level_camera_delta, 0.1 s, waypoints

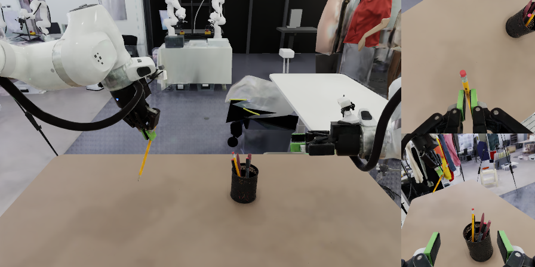R 247 376 673, -94 17 30, 33 19 93, 81. L -144 353 682, 27 94 19, 87 -15 -48, 6. Camera 593, 0 46 89, 100 1 0

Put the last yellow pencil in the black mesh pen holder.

R500500500500499500499 L527497501507502495494
